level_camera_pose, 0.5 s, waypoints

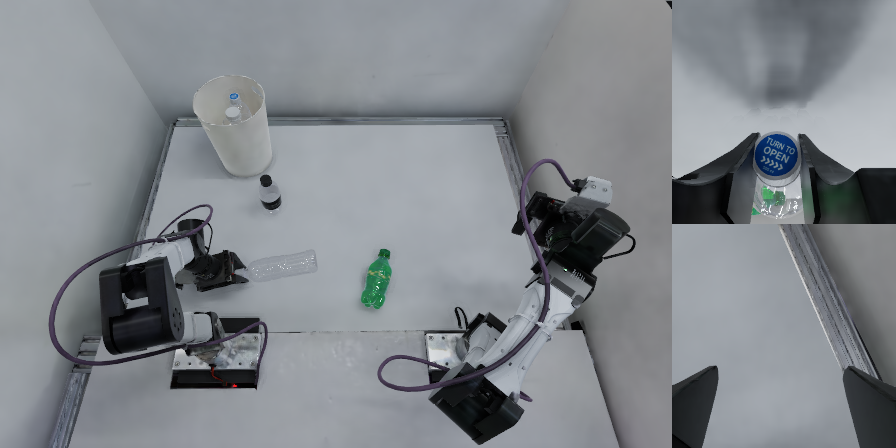R 447 693 392, 26 39 88, 95 5 -30, 88. L -252 927 350, 23 97 8, -19 -3 98, 28. Camera 956, 0 88 48, 100 0 0
R612673348526539588595505470088 L437732338523597508481497598028

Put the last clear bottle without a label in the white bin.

L430685357491583554505446584000
